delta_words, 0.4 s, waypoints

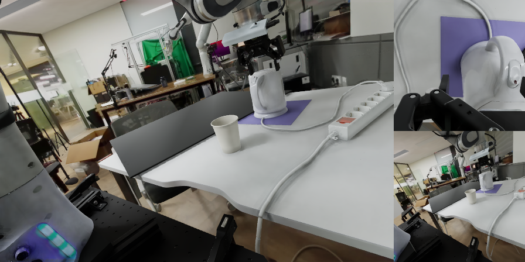R 213 115 700, 15 97 19, -77 0 64, 88. Camera 307, -10 34 93, 96 29 0

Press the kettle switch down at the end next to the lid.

R right 5 down 19 away 2 tipaway 1 tipright 1 open 1
